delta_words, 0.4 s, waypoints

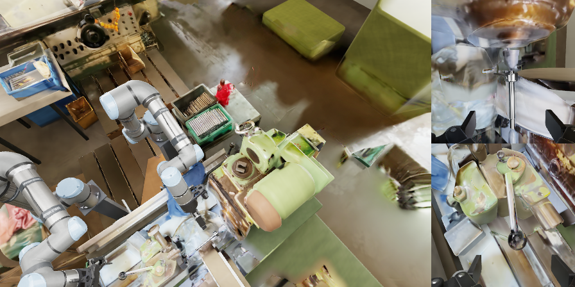R -445 1109 -53, 43 90 6, 13 0 -99, 87. L -77 1138 161, 37 79 -49, 46 -61 -65, 88. Camera 1599, -1 89 45, 100 1 0

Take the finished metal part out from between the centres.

R right 0 tipaway 0 L right 4 down 6 near 8 ccw 1
